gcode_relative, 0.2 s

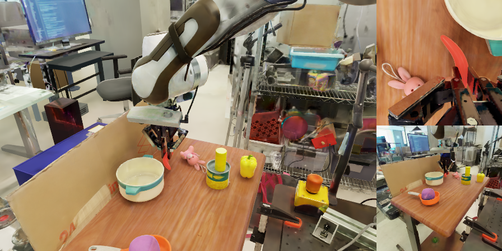R 662 -150 47, -2 0 -100, 98 18 -2, 15. Camera 318 422 486, 38 -80 -46, -90 -43 0

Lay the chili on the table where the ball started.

G91 G1 X0.1 Y-0.3 Z-10.1 A0.0 B0.0 C0.0 S4.3
